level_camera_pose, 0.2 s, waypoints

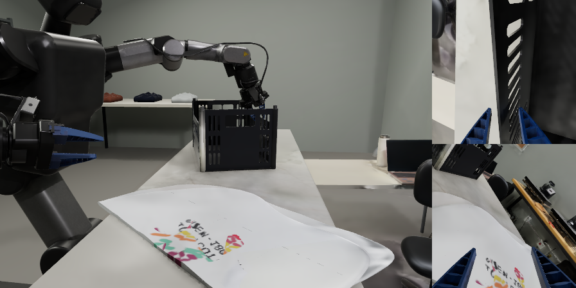R -256 147 640, 82 15 55, 48 -70 -53, 60. L 183 177 1332, 35 92 16, -92 37 -12, 28. Camera 337, 0 21 98, 100 0 0
R436537410582515555548430447060 L546544583535592516408537488028

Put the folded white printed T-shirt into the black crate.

R436537410582516555549431446060 L545542582535592517408538488043
